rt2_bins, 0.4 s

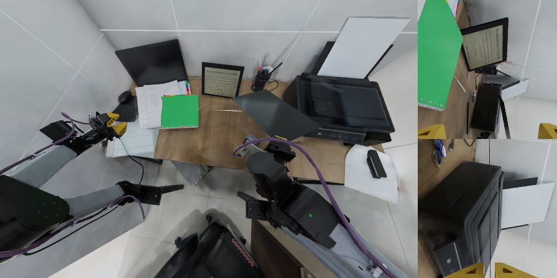R 252 -248 248, 89 -32 -33, 33 -3 94, 2. L 306 390 190, 80 -58 -17, 16 -7 98, 50. Camera 102 -59 628, 33 9 -94, 11 -99 -6

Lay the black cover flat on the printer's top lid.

0 135 92 130 127 125 136 255 128 128 128 128 128 128 119
